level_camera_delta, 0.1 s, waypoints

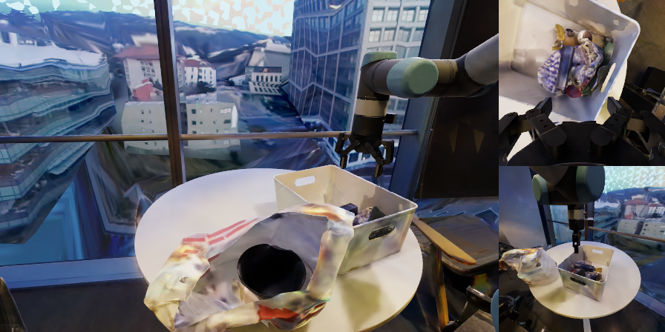R 311 264 673, 0 100 -1, 73 -1 -69, 85. Camera 543, 1 36 93, 100 -2 0

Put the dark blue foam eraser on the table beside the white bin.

R487591556501526500500
